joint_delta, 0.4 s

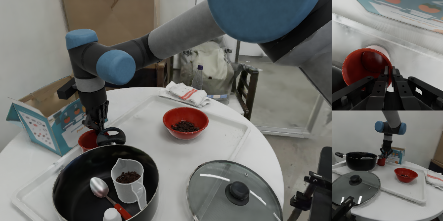R joints -187 -37 67 -120 -91 -29, 790 30 86, 0 -1 -100, 36 -93 1, 5. Camera 288 400 544, 47 -69 -55, -83 -56 0

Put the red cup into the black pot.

R481500499492496409495
